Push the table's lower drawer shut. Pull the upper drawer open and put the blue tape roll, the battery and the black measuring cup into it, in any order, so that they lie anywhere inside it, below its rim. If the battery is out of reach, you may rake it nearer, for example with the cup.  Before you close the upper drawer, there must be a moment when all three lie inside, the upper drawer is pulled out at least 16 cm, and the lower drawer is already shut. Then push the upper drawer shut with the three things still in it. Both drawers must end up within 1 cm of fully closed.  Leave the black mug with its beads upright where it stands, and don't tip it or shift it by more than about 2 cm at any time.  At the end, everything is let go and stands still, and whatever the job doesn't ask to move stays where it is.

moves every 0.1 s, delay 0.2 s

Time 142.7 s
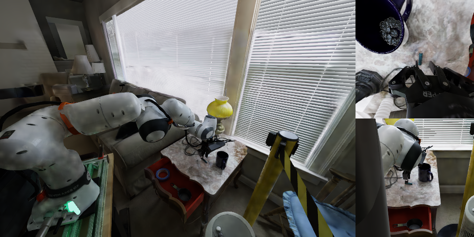C527 R552678437497600500414498449043e472556370

R506510504500499497500
R506510504500499497500
R505510503500499497500
R504509503499499497500
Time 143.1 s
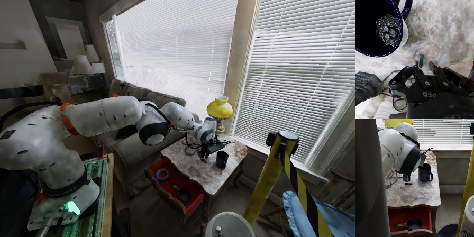C527 R552682437497600501414498448043e471560371

R504508503499499497500
R504507503499499497500
R505505502499499497500
R505503501499499497500
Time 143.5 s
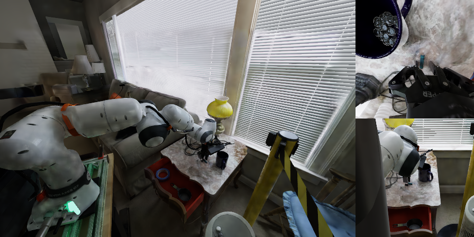C527 R552684438497600501414498448043e471562371

R505502501
R504501501
R504501501
R503502500
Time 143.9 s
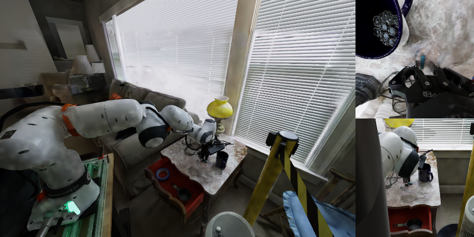C527 R552685438498600501414499448043e470564372

R503502500
R503502499
R503501499
R502501500
